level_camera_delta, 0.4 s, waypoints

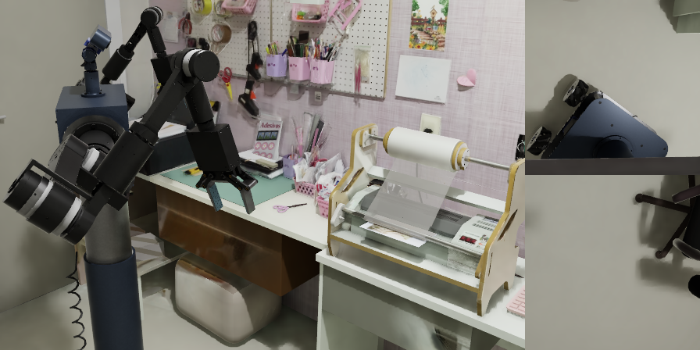R -62 521 1191, 27 96 7, 79 -19 -58, 84. L -313 513 2147, 27 96 6, 79 -19 -58, 84. Base. Camera 939, 0 34 94, 100 0 0

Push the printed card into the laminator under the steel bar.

R500500500500500500500 L500500500500500500500 B520503487
